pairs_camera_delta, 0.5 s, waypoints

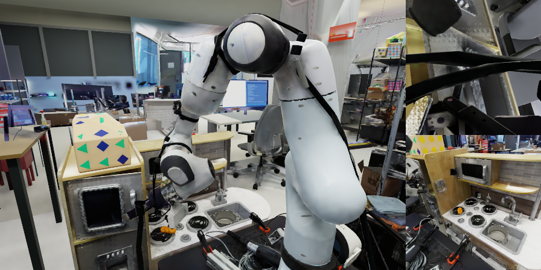R -255 280 778, -82 51 25, -27 4 -96, 84. Camera 769, 0 -97 -26

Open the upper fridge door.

position x=-3 y=+7 z=-37 rotation rx=+0.4 ry=-3.8 rz=-0.3 grip=-1
